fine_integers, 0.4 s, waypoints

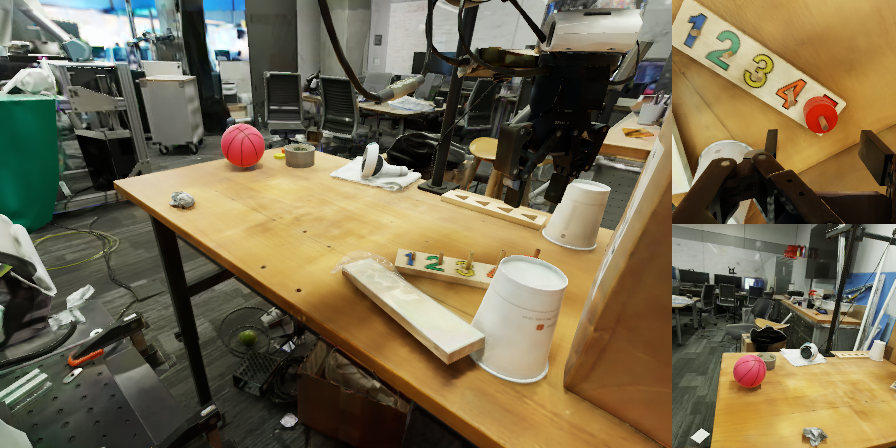R 607 -289 135, 0 0 -100, 86 -51 0, 58. Camera 130 -370 291, 67 60 -45, 68 -73 4
60731,-28883,13525,-27298,-15547,78,5849

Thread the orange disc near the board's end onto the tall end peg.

done
